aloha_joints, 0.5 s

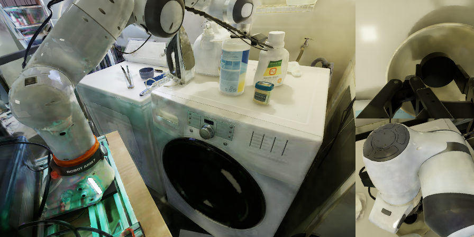R joints 0 49 15 -57 -7 104 -100, 747 128 41, -7 5 -100, -93 -36 5, 49. Camera 90 -485 361, 38 73 -56, 86 -50 -8
[0.004, 0.862, 0.260, -0.993, -0.120, 1.810, -1.753, 0.55]

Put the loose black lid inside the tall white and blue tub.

[0.105, 0.814, 0.144, -0.938, -0.347, 1.860, -1.733, 0.09]
